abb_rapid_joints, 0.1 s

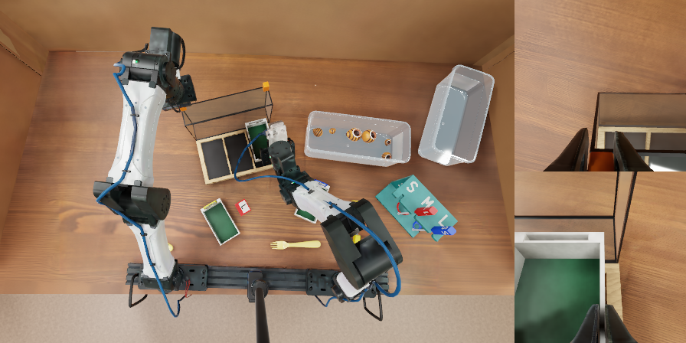R joints 32 113 51 28 12 8, 435 -29 61, 80 24 -55, 29 -96 0, 3. L joints -6 131 138 -82 -6 -19, 491 231 188, 25 9 -97, 28 -96 -1, 16. Camera 156 9 862, 20 0 -98, 4 -100 0
T_ROB_R: MoveAbsJ [31.8,112.9,51.0,27.8,11.8,7.8], vmax, fine, tool0;
T_ROB_R: g_MoveTo 2.7;
T_ROB_L: MoveAbsJ [-5.5,130.9,138.3,-82.2,-6.0,-19.5], vmax, fine, tool0;
T_ROB_L: g_MoveTo 16.0;

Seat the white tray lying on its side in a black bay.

T_ROB_R: MoveAbsJ [31.9,115.7,51.0,26.8,11.7,7.9], vmax, fine, tool0;
T_ROB_R: g_MoveTo 0.0;
T_ROB_L: MoveAbsJ [-5.8,131.0,138.0,-82.7,-5.2,-19.1], vmax, fine, tool0;
T_ROB_L: g_MoveTo 10.8;
